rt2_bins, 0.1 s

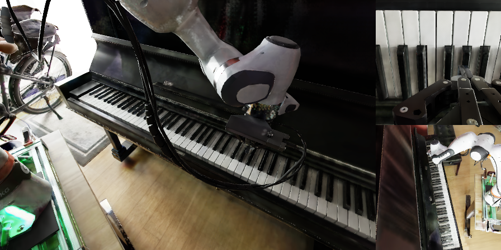R 595 -295 43, 0 1 -100, -31 95 1, 1. Camera 209 -469 530, 45 56 -70, 76 -65 -4

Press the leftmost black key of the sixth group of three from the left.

0 134 108 126 127 127 128 255
